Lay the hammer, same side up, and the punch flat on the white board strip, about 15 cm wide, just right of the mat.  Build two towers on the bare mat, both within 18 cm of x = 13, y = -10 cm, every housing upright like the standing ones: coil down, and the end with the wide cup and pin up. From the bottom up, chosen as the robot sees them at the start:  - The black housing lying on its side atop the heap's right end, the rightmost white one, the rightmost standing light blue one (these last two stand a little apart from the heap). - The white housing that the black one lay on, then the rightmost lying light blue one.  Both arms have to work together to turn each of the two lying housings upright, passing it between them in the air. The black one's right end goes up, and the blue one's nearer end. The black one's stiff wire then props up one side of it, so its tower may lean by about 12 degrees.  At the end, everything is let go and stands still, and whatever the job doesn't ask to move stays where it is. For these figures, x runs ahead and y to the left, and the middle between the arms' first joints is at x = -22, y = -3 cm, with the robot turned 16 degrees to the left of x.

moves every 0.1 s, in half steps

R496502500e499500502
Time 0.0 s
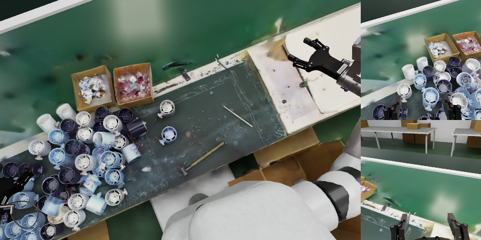C576 R587676353430526567569501572070e614694239 L387675261495558581600504504071e437677154

R478506501499494497500e502500505
R456512499498488495500e504500511
R433516497497482492500e503500517
R413522492495478491500e503500521
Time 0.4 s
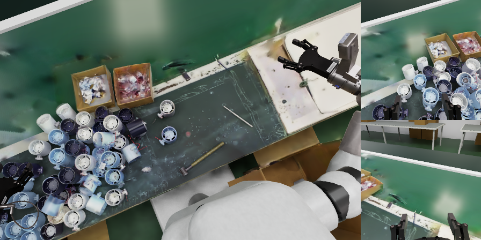C576 R580678352427530562564500576070e614694240 L387675261495558581600504504071e437677154

R394526485496472489500e506498525
R383532476495468487500e507498528
R375536465497464483500e507496532
R369540454498462481500e506496534
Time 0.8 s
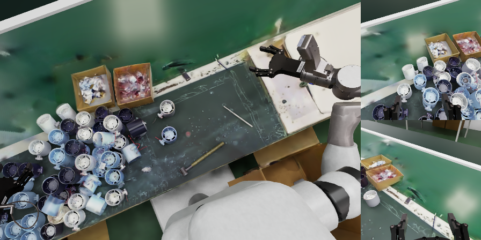C576 R554686347419540542544497590070e615694247 L387675261495558581600504504071e437677154

R369546440499460479500e507494537
R371550426497458479500e508494539
R379554414498456477500e507492541
R390558404500454476500e509490542
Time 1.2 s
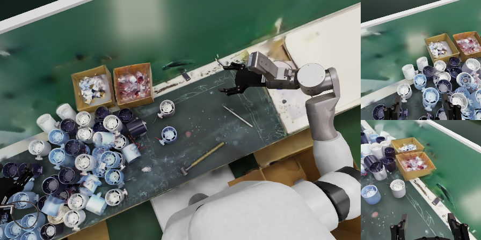C576 R530698332418554517516494598070e617692254 L387675261495558581600504504071e437677154

R405560396501456474500e510488540
R420564389501456474500e508488539
R435564385501456474500e509486537
R453564383503458475500e508486535
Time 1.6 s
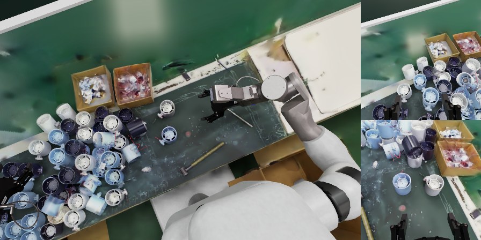C576 R516709313426567496489493599070e618690260 L387675261495558581600504504071e437677154

R470562386503460475500e510484531
R484562389502462477500e508484530
R496558396503464479500e509484528
R506552403503466479500e509486524
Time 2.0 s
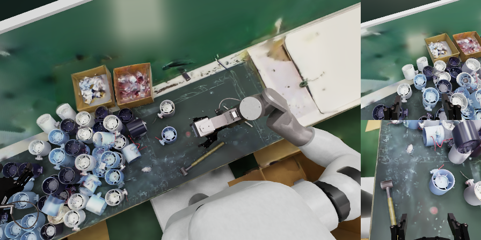C576 R512722291441578480462495592070e620687266 L387675261495558581600504504071e437677154

R514546414502470481500e507486523
R518540424502474486500e507486519
R521534437502480487500e508488515
R517526450501484489500e505490513
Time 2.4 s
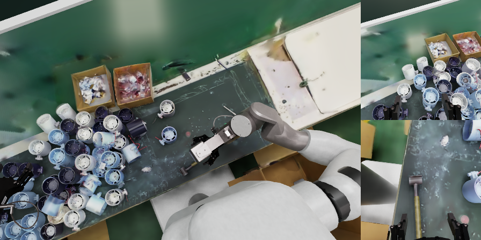C576 R516731276455585472446499584070e622685270 L387675261495558581600504504071e437677154

R514518465502488492500e501494512
R509510480503492495500e501496507
R504504491e501498503
hold
